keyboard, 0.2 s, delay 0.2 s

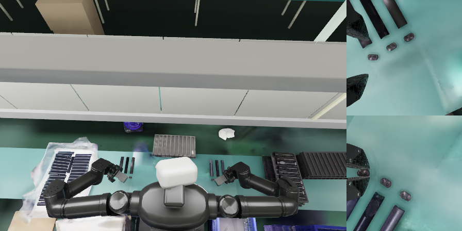R 396 1411 299, 0 100 0, -48 0 88, 11. L -398 1391 323, 0 100 0, -53 0 -85, 60. Camera 1436, 1 85 52, 100 -1 0

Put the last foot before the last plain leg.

R> r3 z15 L> x1
